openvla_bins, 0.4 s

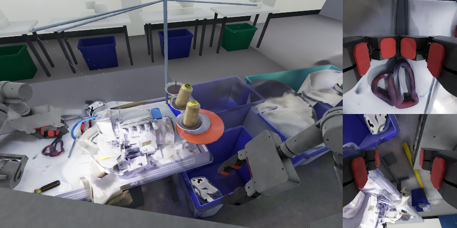R 223 297 679, -38 64 67, -9 70 -71, 106. L -661 123 959, -12 45 88, 95 -20 23, 1. Base. Head 8 45. Camera 774, 1 -71 -71

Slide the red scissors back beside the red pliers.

128 128 128 128 128 128 254 131 130 126 127 130 128 0 128 128 128 128 128
